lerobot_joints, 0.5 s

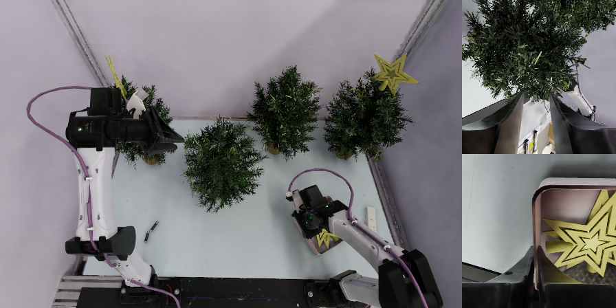R joints 22 77 40 -41 -3 -6, 194 -222 41, 18 13 -97, 47 -88 -3, 5. L joints 2 101 135 -87 43 -30, 332 195 407, 48 -67 -57, 7 -62 78, 35. Camera -82 33 980, 55 2 -84, 2 -100 -1
{"right_j1.pos": 21.9, "right_j2.pos": 76.6, "right_j3.pos": 40.5, "right_j4.pos": -41.1, "right_j5.pos": -3.3, "right_j6.pos": -5.8, "right_grip.pos": 5, "left_j1.pos": 2.3, "left_j2.pos": 100.9, "left_j3.pos": 135.0, "left_j4.pos": -86.8, "left_j5.pos": 43.0, "left_j6.pos": -30.5, "left_grip.pos": 39}

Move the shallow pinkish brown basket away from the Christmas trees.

{"right_j1.pos": 22.1, "right_j2.pos": 77.0, "right_j3.pos": 41.2, "right_j4.pos": -40.8, "right_j5.pos": -1.6, "right_j6.pos": -6.6, "right_grip.pos": 0, "left_j1.pos": 2.4, "left_j2.pos": 102.3, "left_j3.pos": 134.6, "left_j4.pos": -87.7, "left_j5.pos": 44.7, "left_j6.pos": -29.9, "left_grip.pos": 40}
